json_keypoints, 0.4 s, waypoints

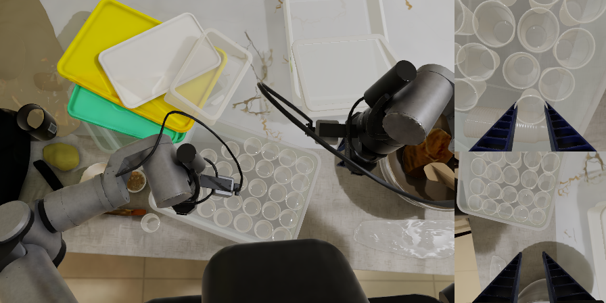R 327 -232 170, -6 27 -96, 98 -18 -11, 33. L 293 90 37, -3 -16 -99, -98 19 0, 40. Camera 140 23 1068, 23 -2 -97, -8 -100 0
{"right": {"points": [333.7, -264.7, 285.0, 300.8, -227.7, 172.6, 352.5, -237.1, 166.7]}, "left": {"points": [297.0, 110.3, 155.8, 263.2, 96.3, 37.5, 322.6, 84.6, 37.4]}}

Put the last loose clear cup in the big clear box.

{"right": {"points": [333.6, -264.7, 284.6, 301.0, -227.6, 172.1, 352.2, -236.9, 166.4]}, "left": {"points": [296.3, 110.9, 154.2, 254.9, 98.5, 36.0, 328.9, 83.9, 35.7]}}
